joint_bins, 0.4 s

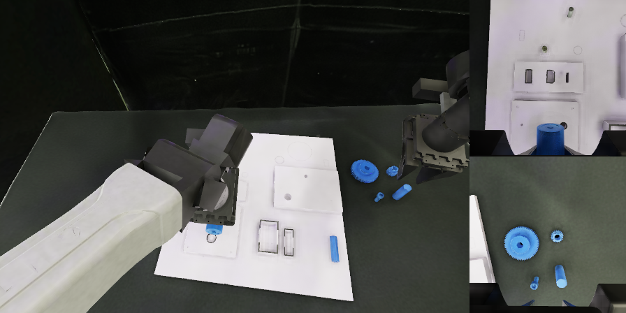R joints -18 121 111 -68 0 1, 394 -375 96, 18 -6 -98, -33 -94 0, 34. L joints -35 114 93 -50 -10 -23, 353 22 74, 37 -4 -93, -17 -98 -3, 30. Camera 182 -21 533, 57 -1 -82, -7 -100 -4

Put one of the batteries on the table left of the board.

138 119 111 130 128 135 116 152 121 117 134 139 150 0
